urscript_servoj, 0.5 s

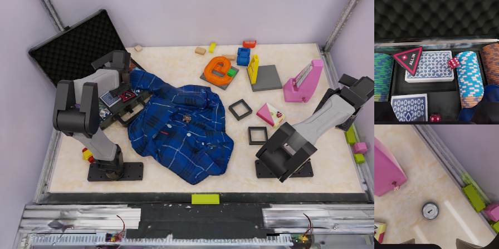R joints -53 51 42 -50 -9 -15, 130 -450 117, 44 -31 -84, -58 -81 0, 64. L joints -8 87 47 -20 -29 -38, 330 319 55, 51 42 -75, 63 -78 -1, 36. Camera -325 20 950, 48 2 -88, -1 -100 -3
servoj([-0.9267, 0.8868, 0.7354, -0.8759, -0.1645, -0.2603]) # right
rq_move(33) # right
servoj([-0.1359, 1.5142, 0.8286, -0.3413, -0.5077, -0.6697]) # left
rq_move(133) # left

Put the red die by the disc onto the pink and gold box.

rq_move(34) # right
servoj([-0.1359, 1.5142, 0.8265, -0.3405, -0.4985, -0.6618]) # left
rq_move(139) # left
